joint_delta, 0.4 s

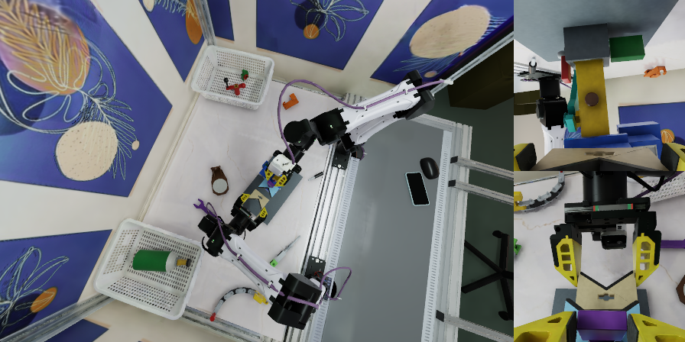R joints 36 77 61 -16 -30 -17, 280 -5 236, 31 82 -48, 94 -35 -1, 25. L joints -14 117 89 -70 59 -74, 315 76 127, -28 -81 -51, 93 -37 8, 67. Camera 293 115 847, 8 -22 -97, -95 -31 -1

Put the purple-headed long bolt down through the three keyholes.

R500500500500500500475 L462502493521502447459
